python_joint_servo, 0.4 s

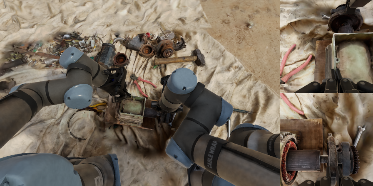R joints -36 -79 -147 -42 92 62, 275 -99 133, -1 5 -100, -13 -99 -4, 13. L joints -79 -88 -139 -55 60 111, 345 63 155, -8 -53 -84, -99 13 1, 4. Camera 72 0 853, 38 1 -93, 1 -100 -1
right.servo_j([-0.627, -1.385, -2.568, -0.728, 1.610, 1.076])
right.gripper.move(0.013)
left.servo_j([-1.380, -1.536, -2.434, -0.953, 1.044, 1.942])
left.gripper.move(0.004)

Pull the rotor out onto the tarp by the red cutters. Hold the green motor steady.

right.servo_j([-0.637, -1.377, -2.577, -0.726, 1.609, 1.066])
right.gripper.move(0.000)
left.gripper.move(0.000)
